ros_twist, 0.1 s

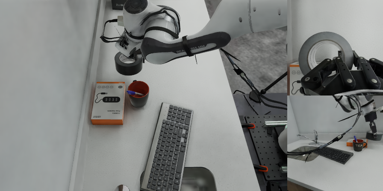R 647 -316 133, -3 -29 -96, -100 1 3, 25. Camera 665 405 865, -3 -59 -81, -100 5 0

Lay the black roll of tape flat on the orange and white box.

twist: {linear: {x: 0.121, y: 0.072, z: -0.001}, angular: {x: -0.11, y: -0.07, z: 0.71}}
gripper: {position: 0.000}
